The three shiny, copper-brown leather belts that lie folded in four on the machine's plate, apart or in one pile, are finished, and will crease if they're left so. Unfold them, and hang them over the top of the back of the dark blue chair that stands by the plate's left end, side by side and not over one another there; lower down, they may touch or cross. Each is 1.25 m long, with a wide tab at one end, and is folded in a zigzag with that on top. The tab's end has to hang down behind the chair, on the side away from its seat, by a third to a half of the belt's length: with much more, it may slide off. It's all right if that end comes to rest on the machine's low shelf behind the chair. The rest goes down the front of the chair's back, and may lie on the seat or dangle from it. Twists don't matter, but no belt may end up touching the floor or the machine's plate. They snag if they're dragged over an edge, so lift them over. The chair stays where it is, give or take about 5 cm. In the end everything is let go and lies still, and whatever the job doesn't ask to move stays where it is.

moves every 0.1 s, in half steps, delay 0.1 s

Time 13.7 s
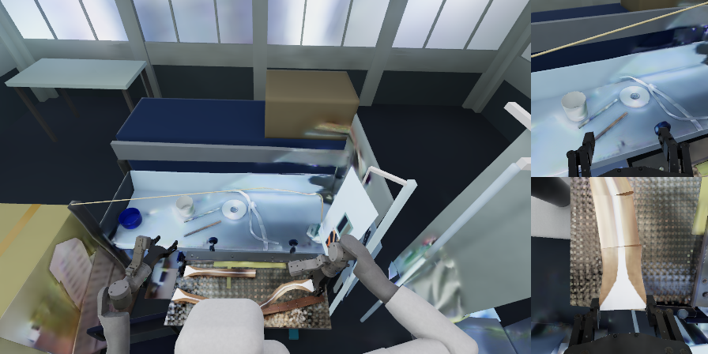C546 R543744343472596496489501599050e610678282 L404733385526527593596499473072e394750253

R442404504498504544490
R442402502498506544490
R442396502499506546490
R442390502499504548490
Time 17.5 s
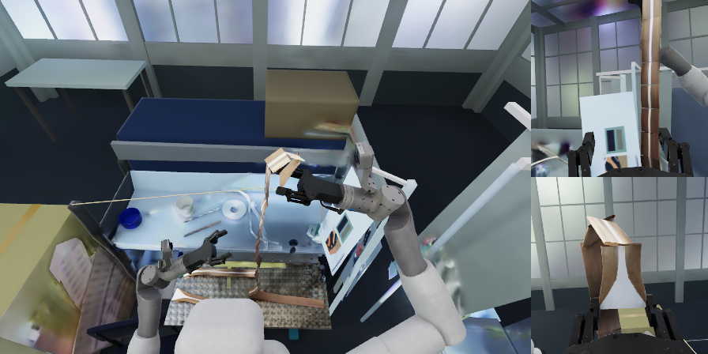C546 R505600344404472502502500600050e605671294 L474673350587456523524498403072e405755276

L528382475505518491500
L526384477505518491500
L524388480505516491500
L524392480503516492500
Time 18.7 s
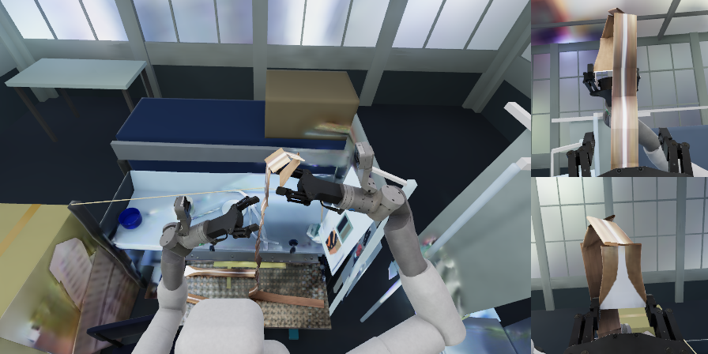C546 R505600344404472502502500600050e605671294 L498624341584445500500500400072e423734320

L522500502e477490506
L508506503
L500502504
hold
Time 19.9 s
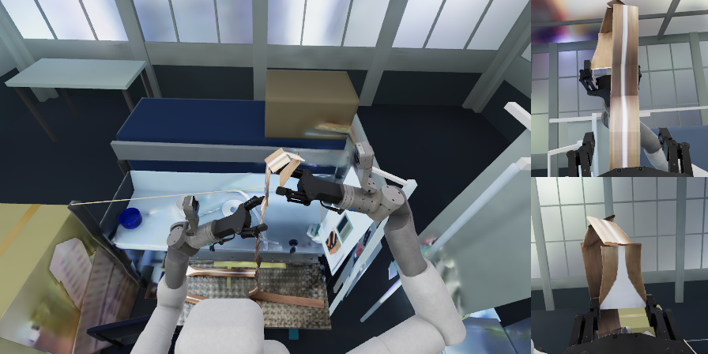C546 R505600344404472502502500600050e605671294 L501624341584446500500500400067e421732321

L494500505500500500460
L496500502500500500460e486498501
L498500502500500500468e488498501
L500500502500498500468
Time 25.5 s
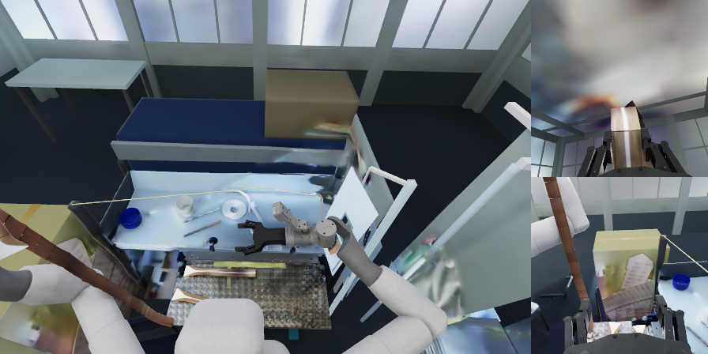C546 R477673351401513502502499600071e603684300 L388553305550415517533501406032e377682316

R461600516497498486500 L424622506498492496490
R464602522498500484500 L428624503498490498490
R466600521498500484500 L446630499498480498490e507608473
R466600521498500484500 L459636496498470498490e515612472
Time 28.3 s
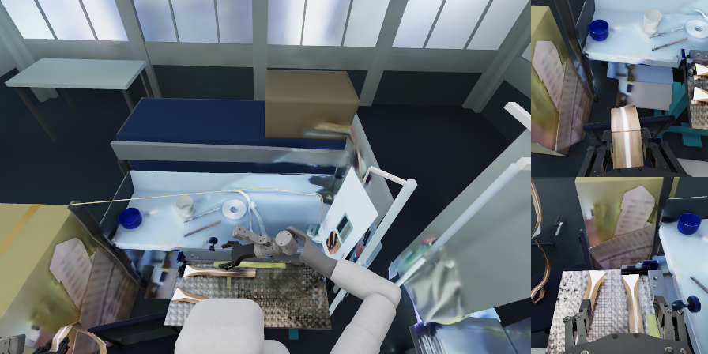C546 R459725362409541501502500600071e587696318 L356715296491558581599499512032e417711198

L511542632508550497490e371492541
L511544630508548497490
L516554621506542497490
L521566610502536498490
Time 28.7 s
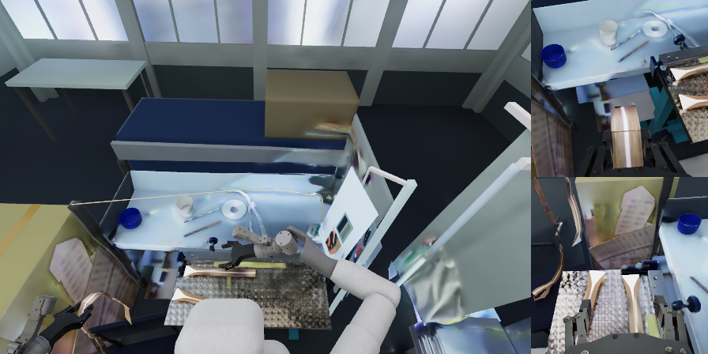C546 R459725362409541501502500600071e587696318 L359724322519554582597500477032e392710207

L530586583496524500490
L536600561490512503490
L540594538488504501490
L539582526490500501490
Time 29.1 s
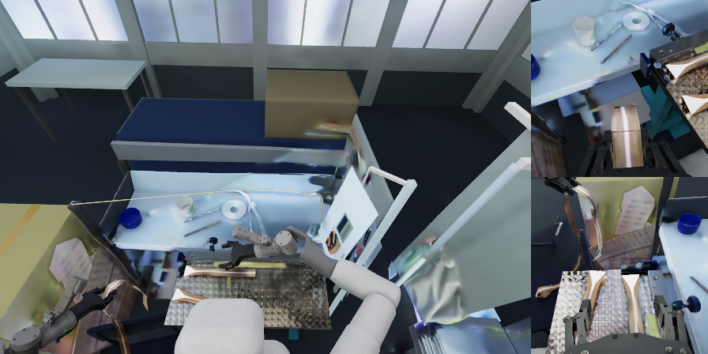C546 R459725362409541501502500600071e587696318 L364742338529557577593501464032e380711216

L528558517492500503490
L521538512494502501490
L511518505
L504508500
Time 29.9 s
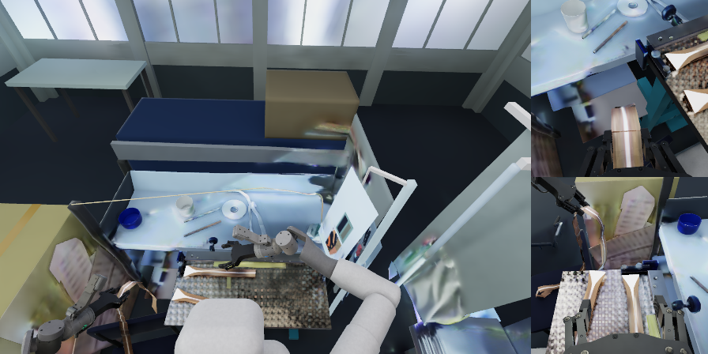C546 R459725362409541501502500600071e586697318 L369752342529561574593500463032e378713219

R482518504 L504520520498490500490
R467538507500500496500 L516534539498484500490
R453552511499500494500 L517548553496478500490
R437568510497500492500 L527560566496474498490
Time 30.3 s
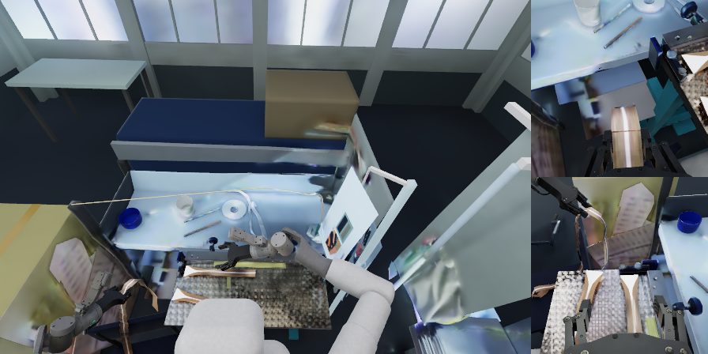C546 R454731363410543502502499600071e582699321 L369758347520563575597500474032e378717222

R429578513497500490500 L528570576494470499490
R425582514499500490500 L532576577494472499490
R427580515499500490500e420540524 L528576578494472499490
R429576513499500492500e419540518 L519586566494478497490
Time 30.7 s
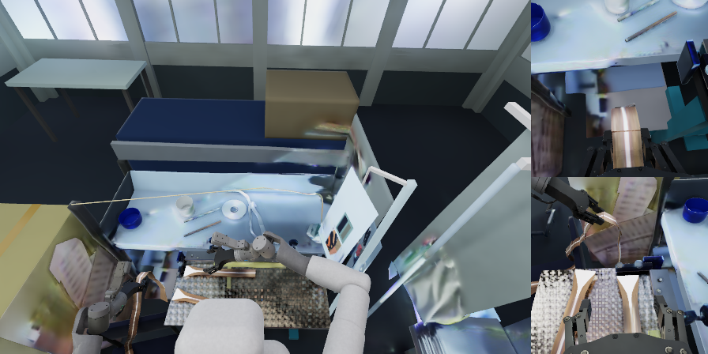C546 R439746366413549502502499600071e568704327 L372774362501567574600501497032e379729234

R431572511497502492500 L512592559494484497490
R435572513497500492500 L501598548490486499490
R437570512499500492500 L498598544490488497490
R443564512499500492500 L498598536492490497490
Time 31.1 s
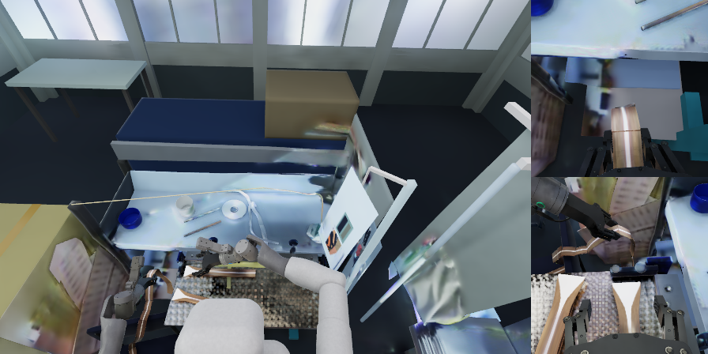C546 R425761369416554502502500600071e552710330 L372793373492571570599501510032e383741248

R447558509499500494500 L499600526490490497490
R463544508500502496500 L503598510488492497490
R474532505498500496500 L504596496488494497490
R488514505 L507592485488494497490
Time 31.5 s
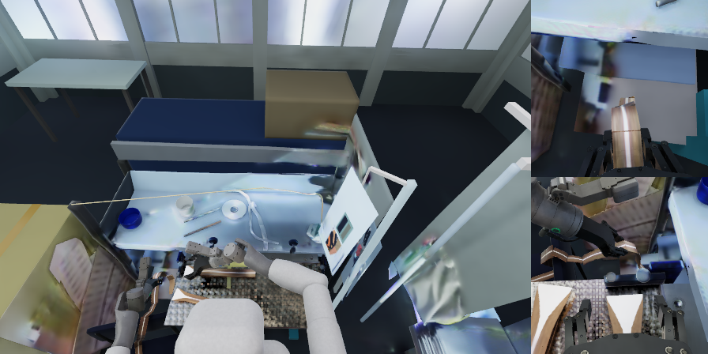C546 R416771371418557502502500600071e539713330 L372813377489576564599500516032e387746257

R496504502 L506588481488494497490
L506582483490496497490
L506576483490496497490
L507558487492496497490
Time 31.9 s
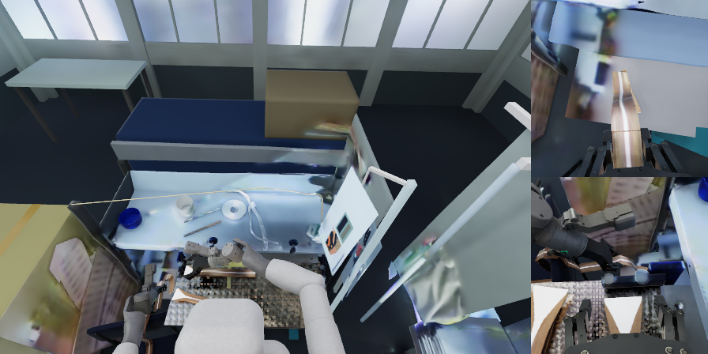C546 R415772371418557502502500600071e536713330 L372830374488581557598500520032e390749261

L505540491
L502520496
L502508496
hold
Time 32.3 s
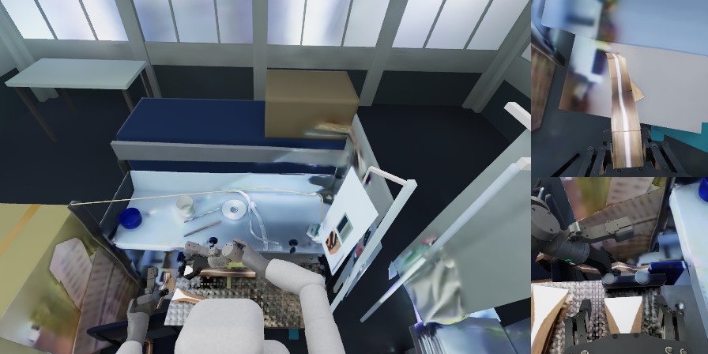C546 R415772371418557501502500600071e536713330 L373836372488583555598500521032e392750264

hold
hold
hold
R490508501500502504492 L502502500498500500540
R482516502501504508492 L502502500498500500540
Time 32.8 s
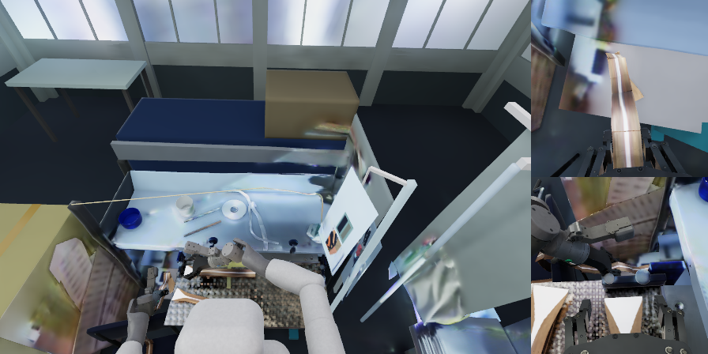C546 R415772371418557502502500600070e535714330 L373837372488583555598500521034e392750263

R478530500501504508495 L502490498500500500536
R478536502501504508500 L501478494502500500516
R488534499 L501456490504500502500
R498530500 L499440486504500504500
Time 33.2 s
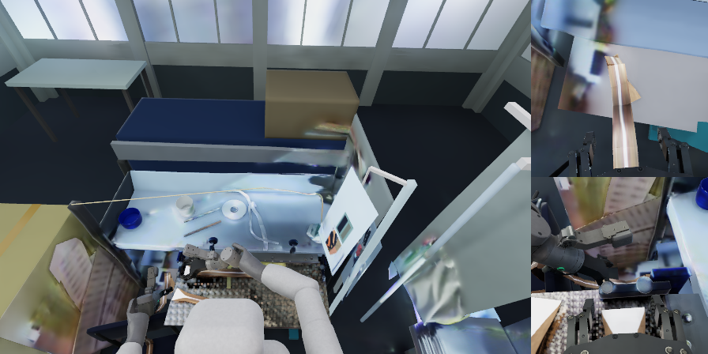C546 R410777371415552504504500600064e531717328 L374833371488582556598500521071e392750261

R500518502 L500418484508500503500
R500508500 L502402480510500501500
L502398478510500503500
L500398478508500503500
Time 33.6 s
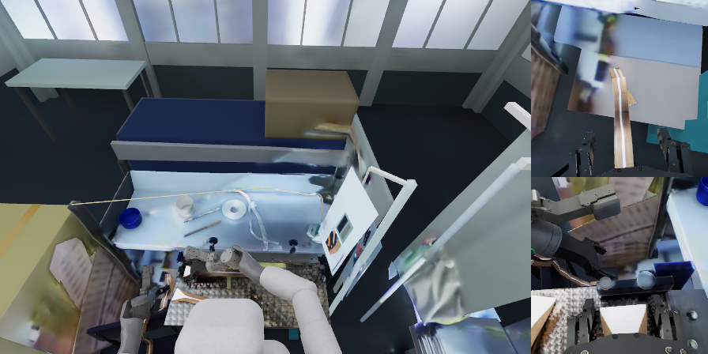C546 R410780372415552504505500600064e530719327 L374816368487579560598500521071e392748252

L504412480508500501500
L500426484508500503500
L501450488
L501466492
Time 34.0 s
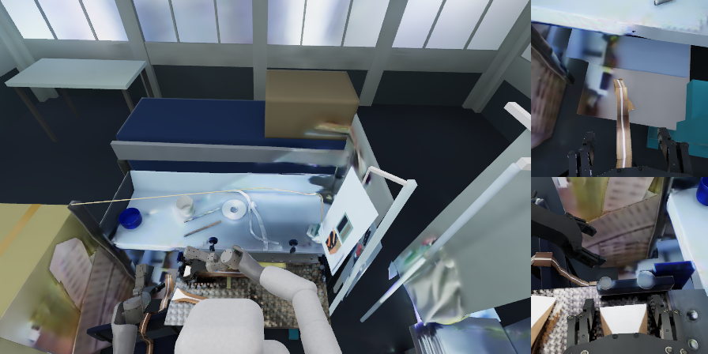C546 R410781372415552504505500600064e530719326 L375800365486575565598500521071e392746244

L500484496e489490493
L500496498e487490495
hold
hold
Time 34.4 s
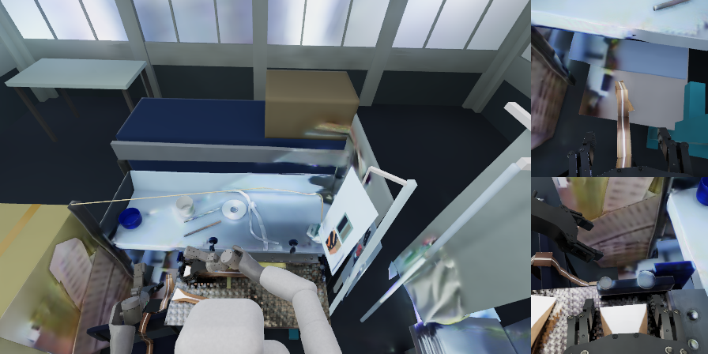C546 R410781372415552504505500600064e530719326 L375796364486575565598500521071e391745243

hold
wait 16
R500500500500500500460
R500500500500500500460
R500500500500500500460
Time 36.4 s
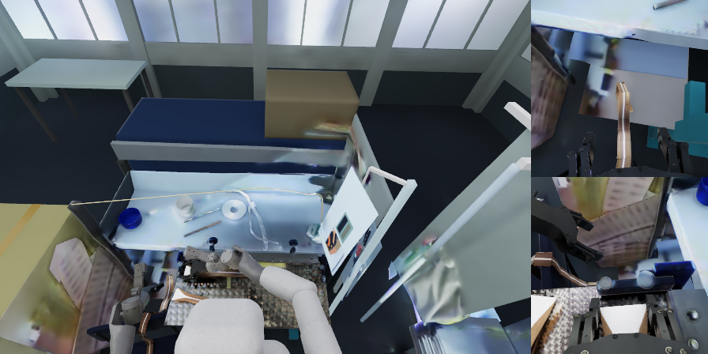C546 R410781372415552504505500600051e530719326 L375796364486575565598500521071e391745243

R500500500500500500460
R500500500500500500460
R500500500500500500460
hold
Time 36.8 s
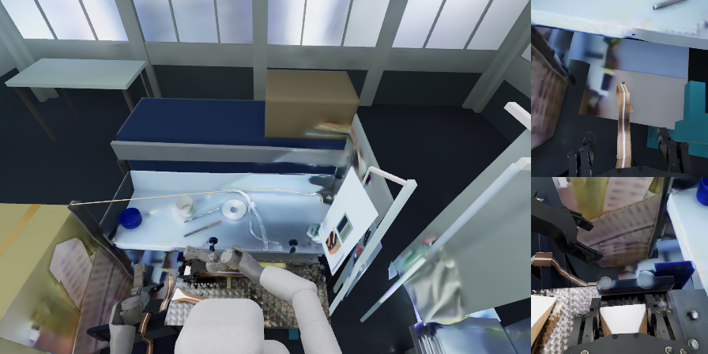C546 R410781372415552504505500600050e530719327 L375796364486575565598500521071e391745243

hold
R502486500
R504472500500498502490
R510442501501498506490
R518424502501498506490
R528404503501498508490
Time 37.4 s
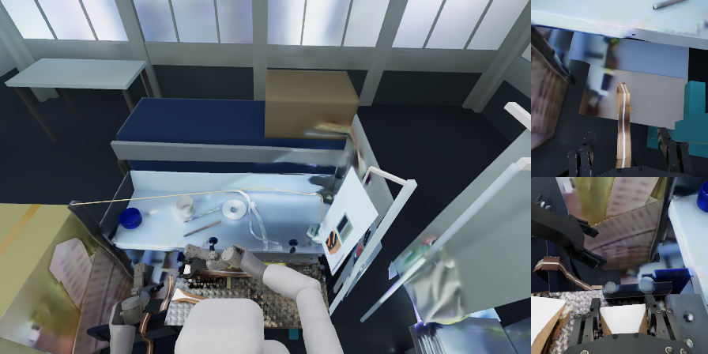C546 R412773371414550502503500600050e535717328 L375796364486575565598500521071e390745243

R534390503501498510490 Le487490495
R542388502501500512490 L500488498504504500500e481480486
R546390497501500512490e572486499 L499478494508508501500
R550390495501500512490e570490493 L499456486512516499500
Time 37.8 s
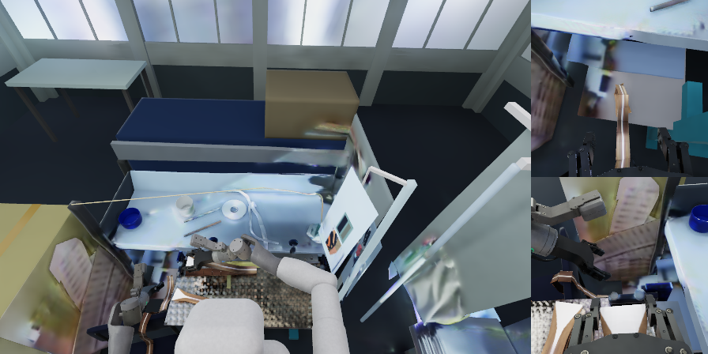C546 R419753370410544501502501600050e548711330 L376795364488574567598500519071e388742241

R550384495501500514490 L500440482516522498500
R552382493501500514490 L496418476522530500500
R554380495501500514490 L499406468524536498500
R554376493501500514490 L494396464526538499500
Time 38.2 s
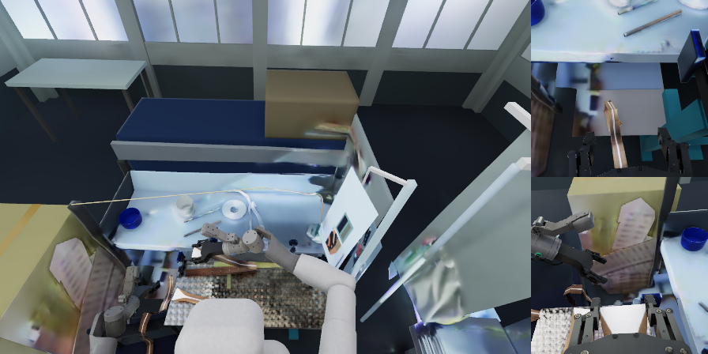C546 R430730369407536501502501600050e562708329 L377781360504563577600496499071e382731231

R554370495504500516490 L494392464528538499500
R548364493504500518490e541488486 L503390472530538497500
R544362494502500518490e531494487 L510390479532536495500
R537358492500500520490 L532388499533532491500
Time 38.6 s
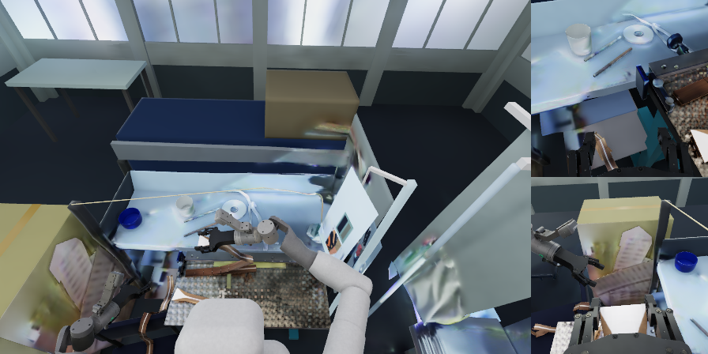C546 R440704367403525501501500600050e571704326 L380758354531545584594497467071e380720222

R536358494502502520490 L550388515535530486500
R534356495504500520490 L574390533536528482500
R532356495502500520490 L585398544536524478500
R532356495502502520490e495488507 L598404551534524477500
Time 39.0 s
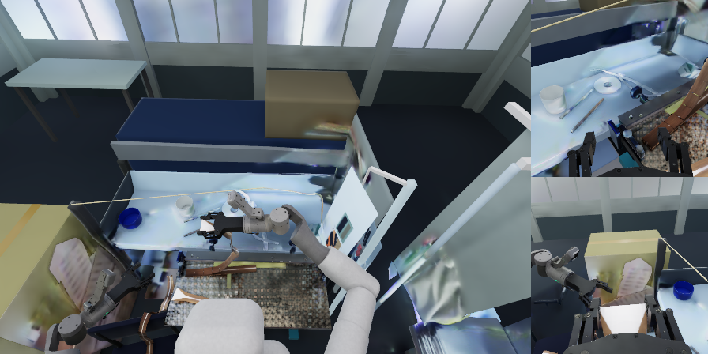C546 R446675366401511501501501600050e575700325 L392736357552519583585497447071e379722225

R534356497502502520490e491490507 L600406552532522479500
R531354493502500522490 L601402546532524477500e485540574
R531354493502500522490 L602400540530528475500e486538584
R531354493502500522490 L598398532528534475500
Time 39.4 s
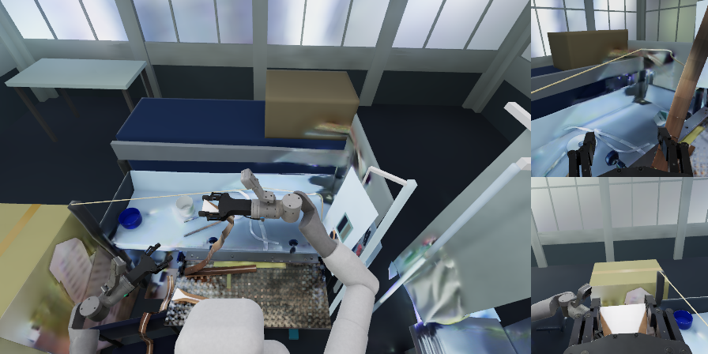C546 R453647364400496501501501600050e573696327 L413717367567492574574498433071e376729238

R531356493502502522490 L593396525524538476500
R531360493502502520490 L582402516520538476500
R531364491502500518490e468464517 L577406506516538478500
R525384493502500516490e465470516 L561422504512532483500
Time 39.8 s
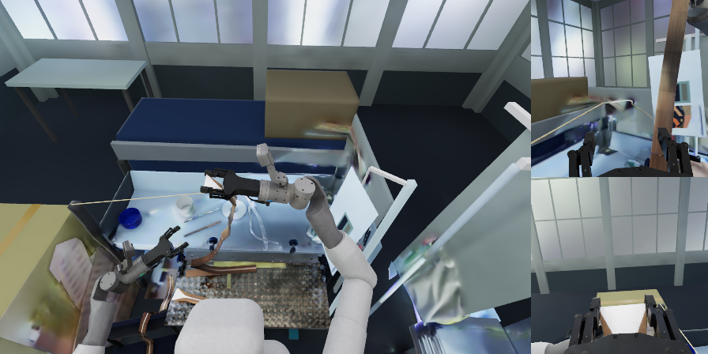C546 R459619363402482502501501600050e570689329 L432697370581469550552498415071e372732257

R521402494502500516490 L548434501511528487500
R516434494501500510490 L532454503507520489500
R510454495501500506490 L520466504505512491500
R504476498 L508482503502504496500
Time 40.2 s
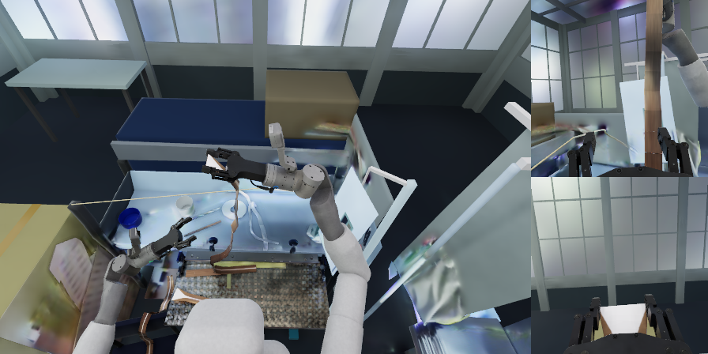C546 R463602362404473501501500600050e565684332 L441686370585459532536500407071e372733271

R502490498 L500492502
L498496502
L496496502
L496496502
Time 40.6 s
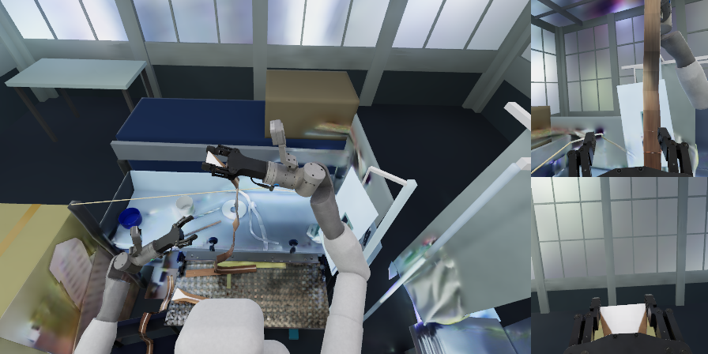C546 R463600362404473501501500600050e565683332 L442685370585458531534500406071e372733273

L496496502
hold
hold
hold
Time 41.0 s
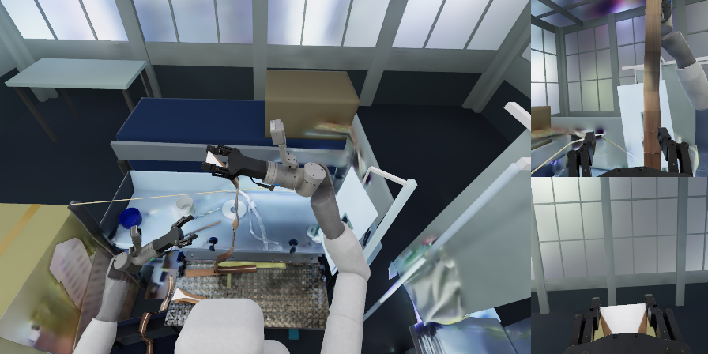C546 R463600362404472501501500600050e565683332 L442684370585458531535500406071e373733273

L512496499500504498500
L524492498502508496500
L548488497501516494500
L566482497501522492500
L578478494501524490500
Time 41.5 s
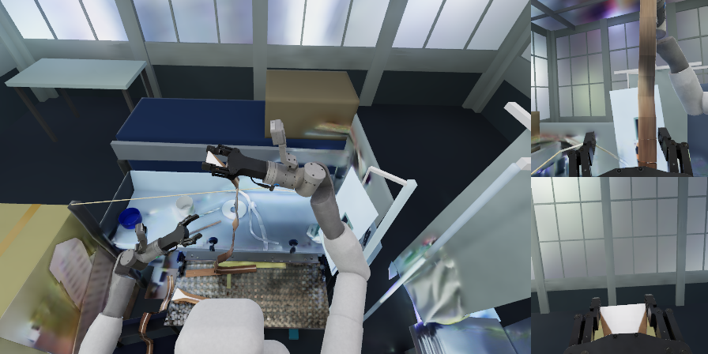C546 R463600362404472501501500600050e565683332 L448682370586455525527499404071e375735278

L582476494501524490500
L580478494503524490500
L576478494503524492500
L570482497501520494500
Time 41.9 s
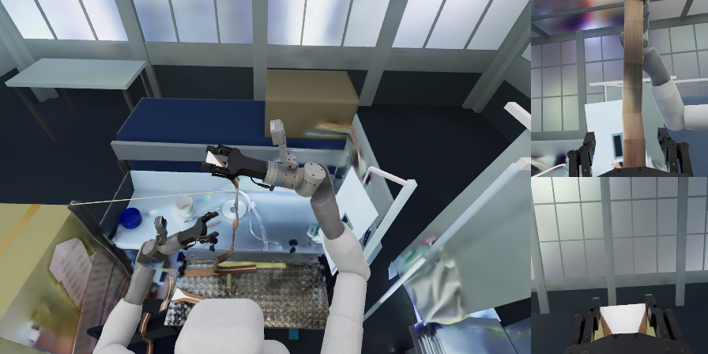C546 R463600362404472501501500600050e565683332 L464678369585449510511499401071e383738290

L568484495501516494500
L562490496502512496500
L556492496500508496500
L544496498
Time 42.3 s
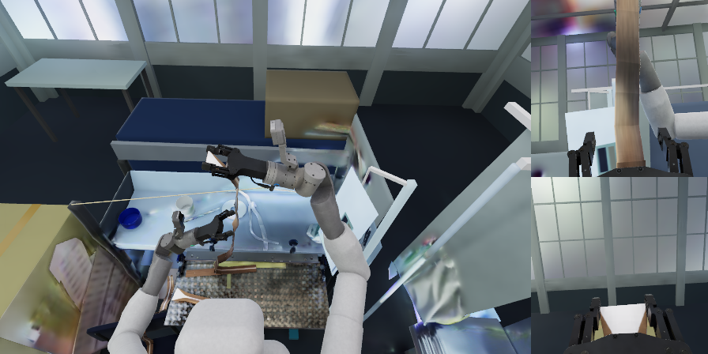C546 R463600362404472501501500600050e565683332 L477675369584446501501500400071e391740299

L538500496
L520500498
L508498495
L502498498
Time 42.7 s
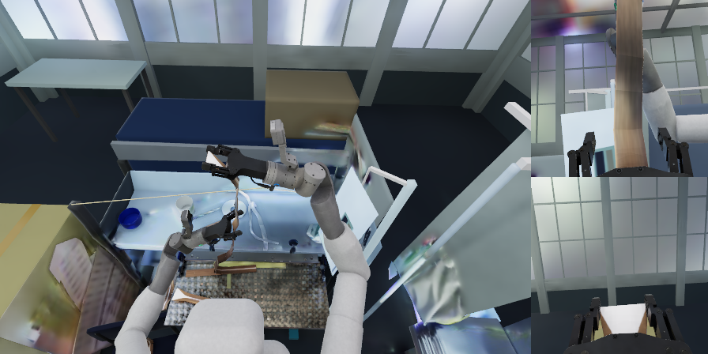C546 R463600362404472501501500600050e565683332 L482675369584445500500499400071e395741301

hold
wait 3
L508500497500500500460
L512500499500500500460
L508500499500500500460
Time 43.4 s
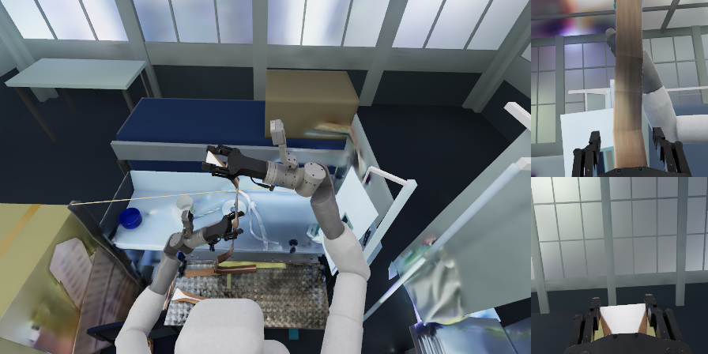C546 R463600362404472501501500600050e565683332 L483675368584445500500500400050e395741301

L502500500500500500460
L500500500500500500470
L500500500500500500470
R544500500 L498488498500500502470
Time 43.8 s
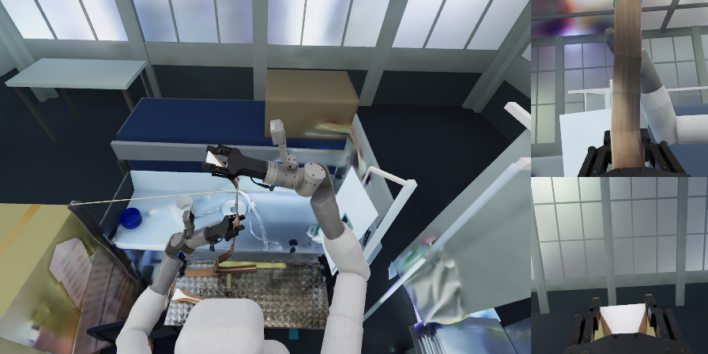C546 R463600362404472501501500600050e566683331 L484675368584445500500500400030e395741301

R586502497 L494476497500500504490
R612502499 L483450496501500506490
R616504498 L479432492501500510490
R624504498 L471406487503498512490
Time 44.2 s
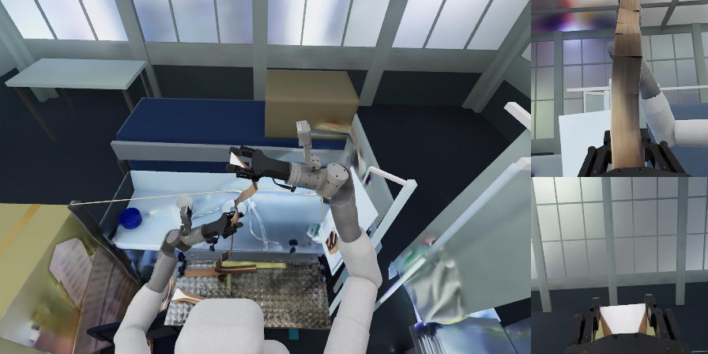C546 R480600361404473501501500600050e574684327 L482669368586448500499498400030e393738303

R629504499 L466390485503498514490
R618502498 L462380484505498512490
R608502499 L460376486505498510490
R590504497 L458376486503498508490
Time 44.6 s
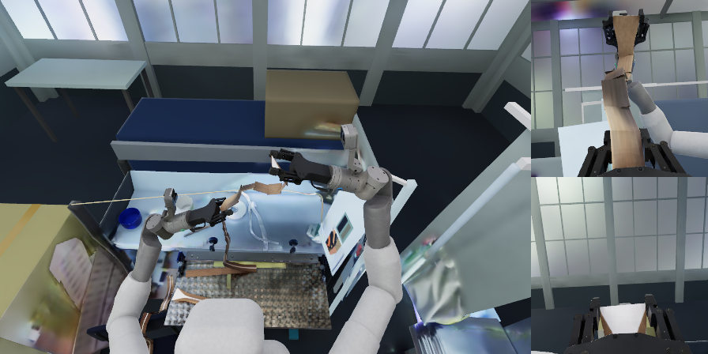C546 R504601359404473500500500600051e586685319 L476647364590456499499499400030e389727311

R576504498 L454374486503498506490
R556504496 L452376487
R542504496 L450374485502496502490
R521506494 L450376485
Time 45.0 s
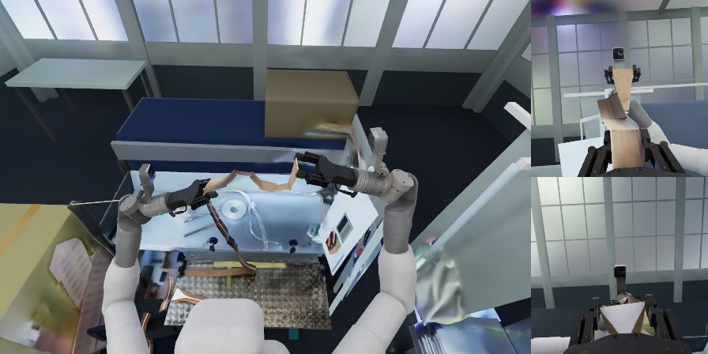C546 R518601358404472501501500600051e592685314 L469623361592461499498499400030e387713319

R508506495 L450378483e505420530
R495508494 L458396486504498496490
R489506495 L464410485504500496490
R488506497e509498491 L475438490
